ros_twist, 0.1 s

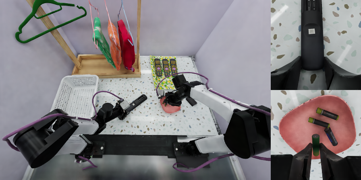R 277 -232 48, 6 21 -98, 99 -17 2, 14. L 238 86 19, 54 -71 -45, -79 -61 1, 47. Camera 29 26 703, 47 0 -88, 1 -100 0

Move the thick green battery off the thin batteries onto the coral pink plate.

right_twist: {linear: {x: -0.011, y: -0.013, z: -0.019}, angular: {x: 0.00, y: 0.02, z: 0.21}}
right_gripper: {position: 0.000}
left_twist: {linear: {x: 0.000, y: 0.000, z: 0.000}, angular: {x: 0.00, y: 0.00, z: 0.00}}
left_gripper: {position: 0.000}
